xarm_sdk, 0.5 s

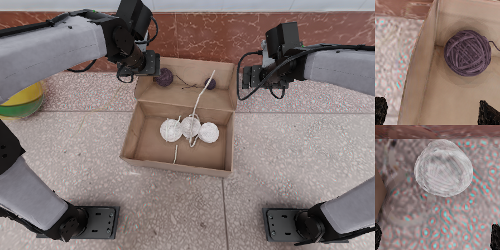R 441 -234 105, 49 -3 -87, -2 -100 2, 93. L 444 155 154, 45 1 -89, 1 -100 -1, 76. Camera 50 5 588, 42 1 -91, 1 -100 -1
right.set_servo_cartesian([440.8, -233.9, 105.2, 178.8, -29.5, -0.7])
right.set_gripper_position(838)
left.set_servo_cartesian([443.9, 154.8, 153.8, -179.5, -26.8, 0.6])
left.set_gripper_position(691)

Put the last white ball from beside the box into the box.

right.set_servo_cartesian([469.4, -239.9, 123.6, 179.2, -38.8, 0.1])
right.set_gripper_position(847)
left.set_servo_cartesian([439.5, 161.4, 187.7, -180.0, -28.5, 0.0])
left.set_gripper_position(700)
